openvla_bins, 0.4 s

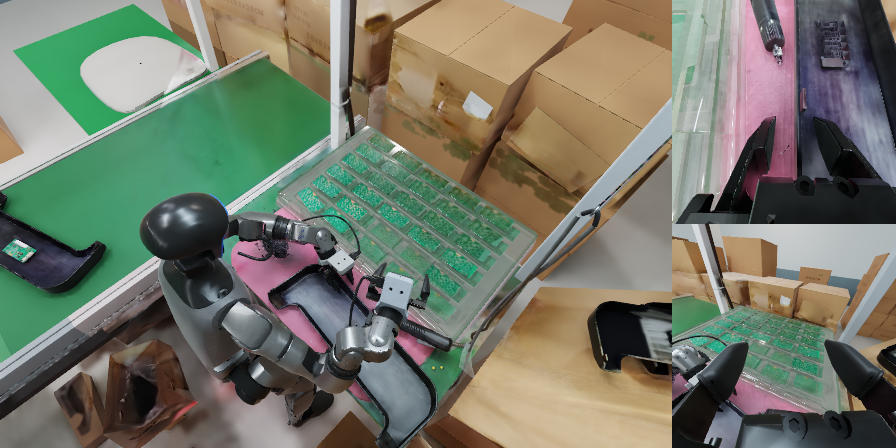R 143 100 782, 38 -69 61, 93 27 -26, 82. L 24 171 1045, 44 85 29, -77 52 -35, 41. Camera 1000, 0 -56 -83

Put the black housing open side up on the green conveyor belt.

128 128 128 128 128 128 255 128 129 129 128 128 128 125
